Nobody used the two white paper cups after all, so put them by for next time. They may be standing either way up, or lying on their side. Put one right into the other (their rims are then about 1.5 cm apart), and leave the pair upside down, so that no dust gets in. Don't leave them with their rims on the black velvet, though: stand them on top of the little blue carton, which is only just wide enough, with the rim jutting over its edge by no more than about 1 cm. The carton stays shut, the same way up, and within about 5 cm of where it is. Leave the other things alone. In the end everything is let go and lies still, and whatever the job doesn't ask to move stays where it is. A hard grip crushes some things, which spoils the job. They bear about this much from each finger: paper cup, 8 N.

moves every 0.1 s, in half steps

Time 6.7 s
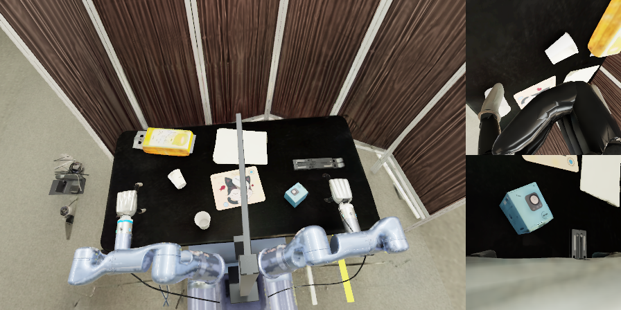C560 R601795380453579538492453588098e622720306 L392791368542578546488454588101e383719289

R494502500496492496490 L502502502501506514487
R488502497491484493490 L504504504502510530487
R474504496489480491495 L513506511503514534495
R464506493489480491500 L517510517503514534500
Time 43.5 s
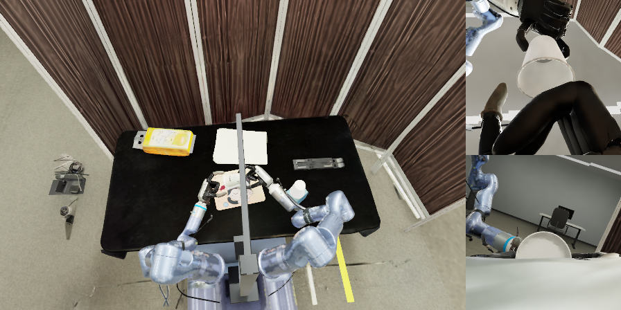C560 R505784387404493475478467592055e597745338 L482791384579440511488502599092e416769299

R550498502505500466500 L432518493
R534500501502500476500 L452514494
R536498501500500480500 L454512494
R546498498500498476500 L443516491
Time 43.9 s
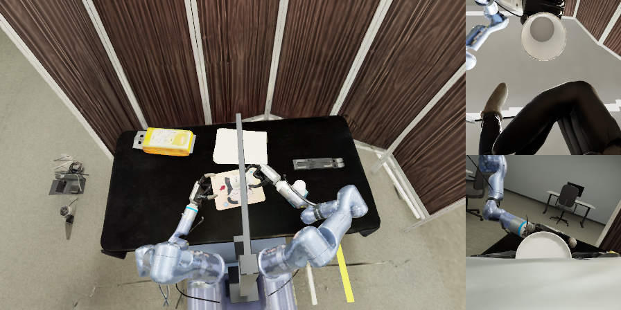C560 R513783387404511474472470591055e604732338 L471794383579440511488502599092e413768300

R554498502502500474500 L432520495
R558498499504500474500 L438516493
R566496497502498472500 L438516493
R564498499502500474500 L446514494
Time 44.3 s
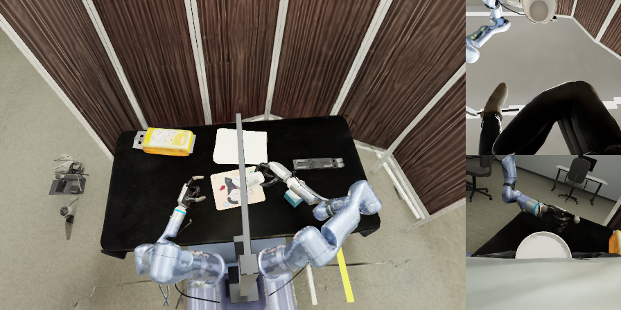C560 R525782388408529475467473590055e608718336 L457798382580441511487502599092e413767301

R564498499502500474500 L476506496
R566498497502498474500
R570496500504500474500 L504498498
R568496497504498474500
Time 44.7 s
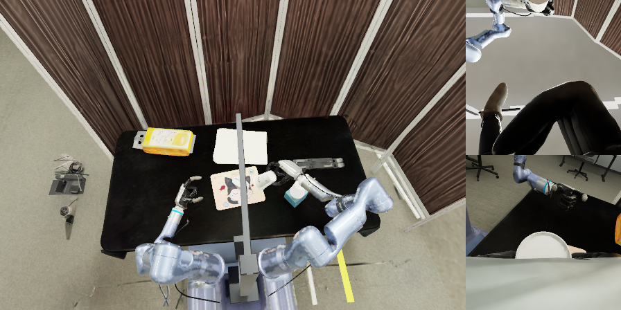C560 R538781388414545475462477590055e610705333 L456799382580441511488501599092e413767301

R572498498502498474500
R572500500502500474500
R568500499504500472500
R570500498502500470500
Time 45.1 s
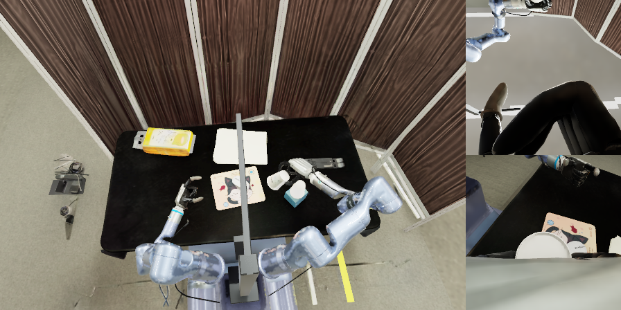C560 R553781388424561476458483589055e610695329 L456798382580441511488501599092e413767301

R562500497502498474500
R558500499502498474500
R554502498502500474500
R550502498504500476500
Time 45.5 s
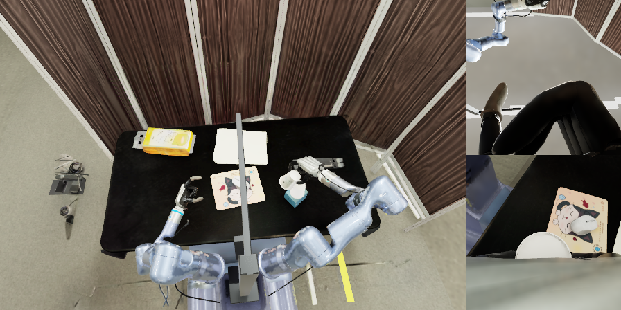C560 R563780388435573477456488589055e609688326 L456798382580441511488501599092e413767301

R528502496501500486500
R522504498501500486500
R524504498501500482500 Le499498510
R526502498501500484500 Le499496512
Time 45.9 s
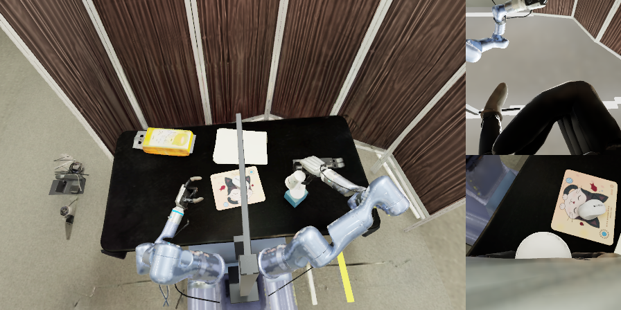C560 R569781388445581479454492589055e608684324 L456799381580441511488502599092e413767302

R520502500501500488500
R516504497499500488500
R510502499499500492500
R510504499501500488500
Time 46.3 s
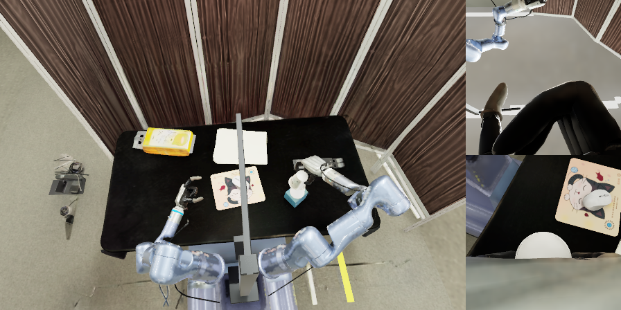C560 R572781388452585479453495588055e607682323 L456798382580441511488501599092e413767303

R514508499502500480500
R512508499502500478500
R506504500501500484500
hold
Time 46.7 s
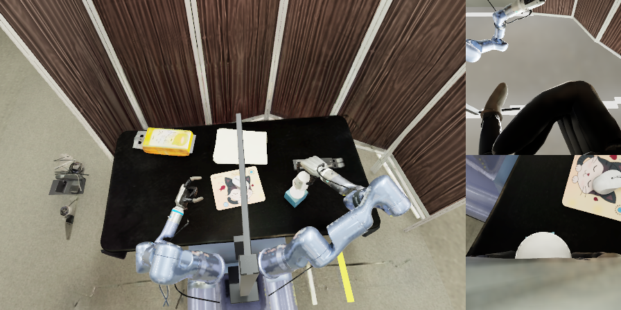C560 R574783388463591480453500588055e606680323 L456798382580441511488501599092e413767303

hold
hold
hold
R502528500
R502556500496500500500
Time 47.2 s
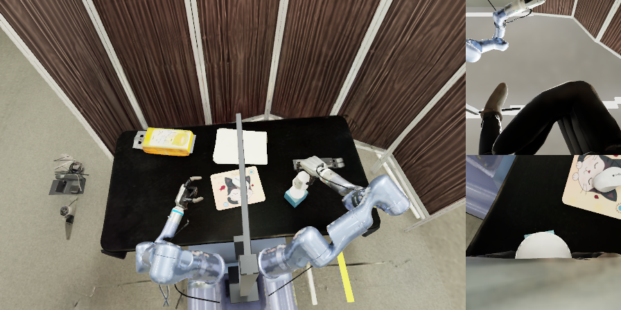C560 R574786388463591480452500588055e606682324 L456798382580441511488501599092e413767303

R500544498494502502500
R502538498
R504542500
R500540496
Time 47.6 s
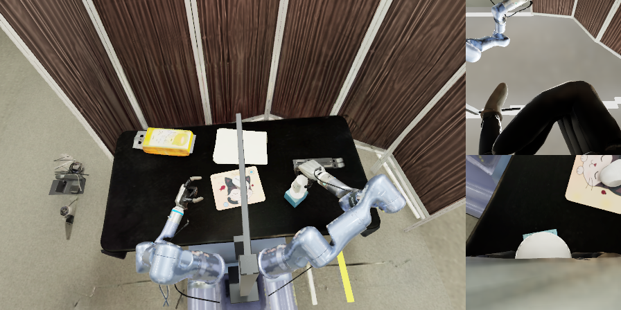C560 R574794388463590478452502588055e608689328 L456798382580441511488501599092e413767303

R502532498
R502526498
R502524496
R502520498
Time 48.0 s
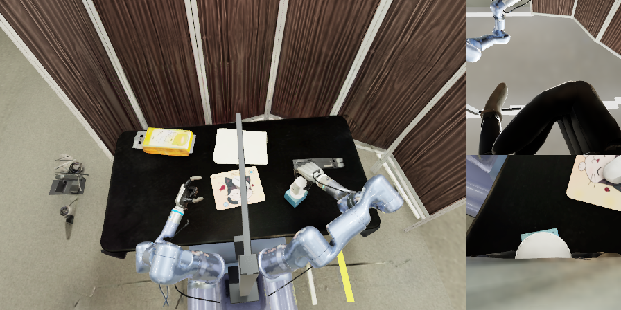C560 R574799388463590478453502588055e609693329 L456798382580441511488501599092e413767303

R502514498
R502512498
R504514498
R504518498
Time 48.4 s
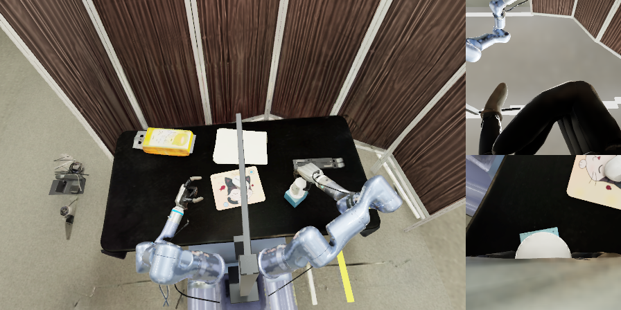C560 R574801388463590478453502588055e610695330 L456798382580441511488501599092e413767303

R502518498
R502510498
R502504498
R504502498
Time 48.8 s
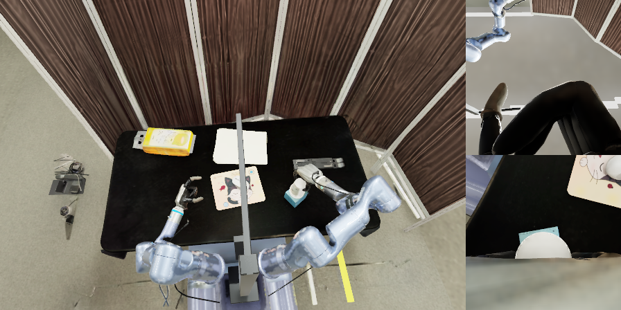C560 R574803388463590478453502588055e610697330 L456798382580441511488501599092e413767303

R502502498
R502502498
R502502496
R502502496
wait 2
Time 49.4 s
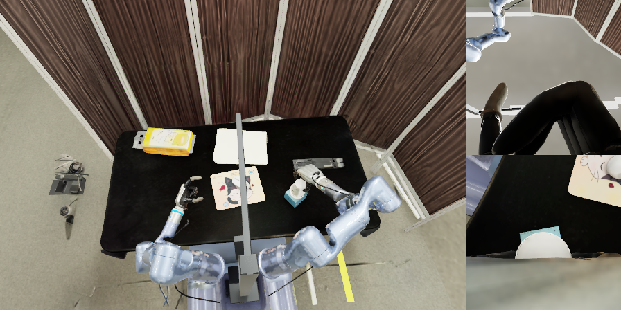C560 R574803388463590478453502588055e610697330 L456798382580441511488501599092e413767303

hold
R500500500500500500538
R500498500500500500538
R500482500500500500521
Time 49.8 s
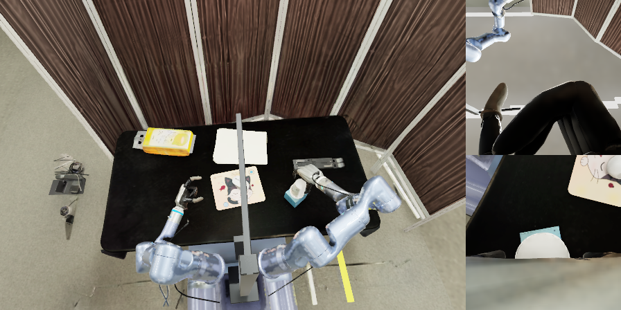C560 R574803388463590478453502588081e610697330 L456798382580441511488501599092e413767303

R500464500500500500506
R511448507
R519442512
R542458521
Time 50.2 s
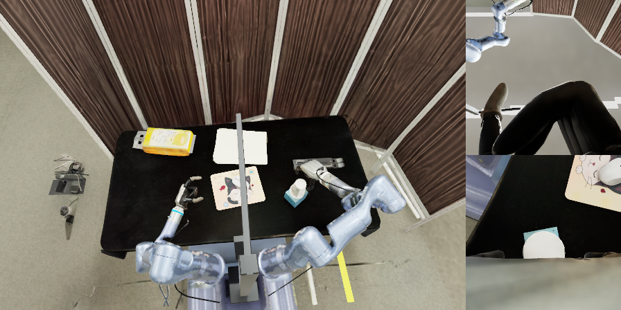C560 R577793389461590478454502589084e608689327 L456798382580441511488501599092e413767303

R560478527
R562490525
R558492527
R554496526
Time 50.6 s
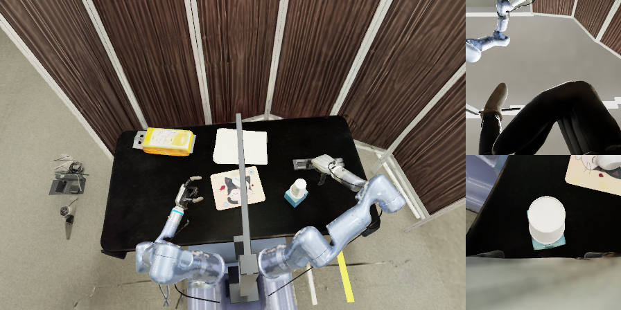C560 R590790395462590478454502589084e608689328 L456798382580441511488501599092e413767303

R550498524
R531500517
R523500514
R521500514
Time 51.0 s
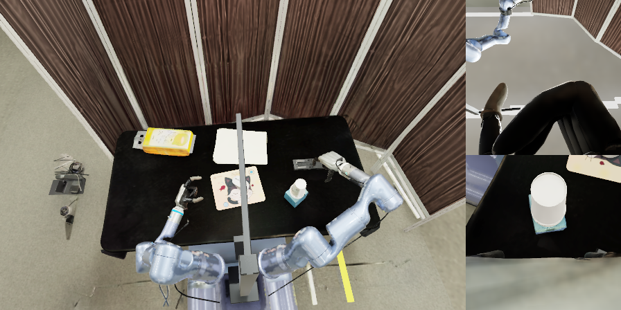C560 R597790398462590478454502589084e609692330 L456798382580441511488501599092e413767303

R521500512
R515500509
R513500507
R511502507
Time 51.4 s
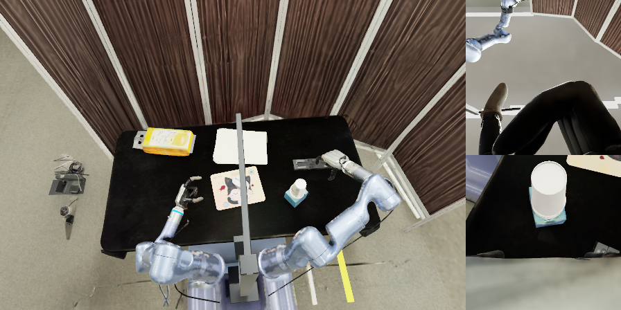C560 R601790400463590478453502588084e609694331 L456798382580441511488501599092e413767303

R512502505
R512502505
R514500505
R508500503
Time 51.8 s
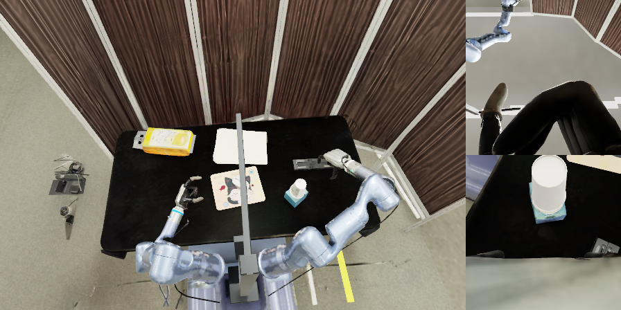C560 R603790401463590478453502588084e609696331 L456798382580441511488501599092e413767303

hold
hold
hold
hold
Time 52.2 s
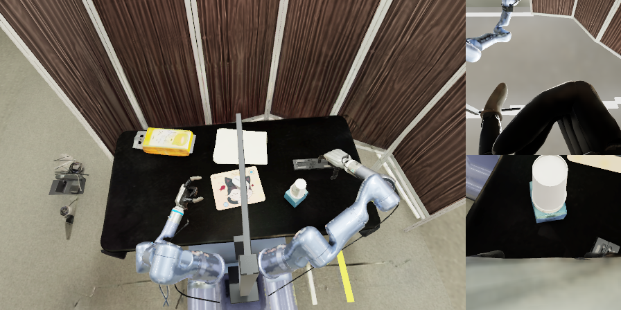C560 R603790401463590478453502588084e609696331 L456798382580441511488501599092e413767303

hold
hold
hold
hold
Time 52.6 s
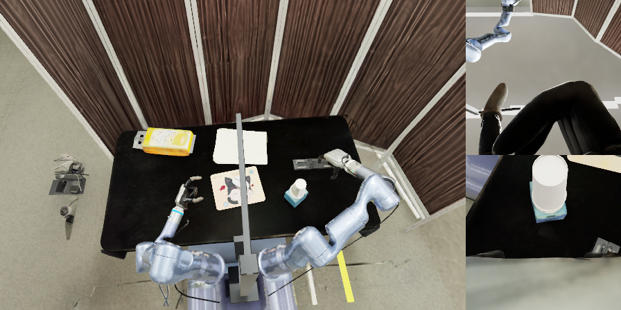C560 R603790401463590478453502588084e609696331 L456798382580441511488501599092e413767303

hold
hold
hold
hold
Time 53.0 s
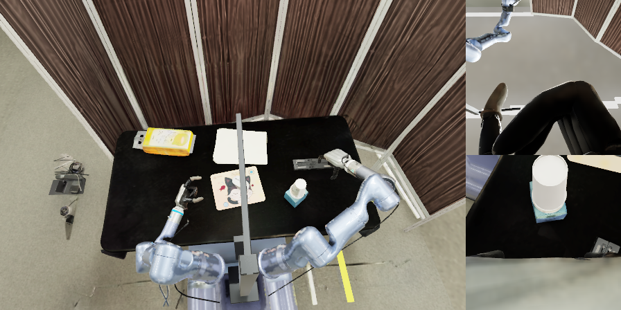C560 R603790401463590478453502588084e609696331 L456798382580441511488501599092e413767303

done
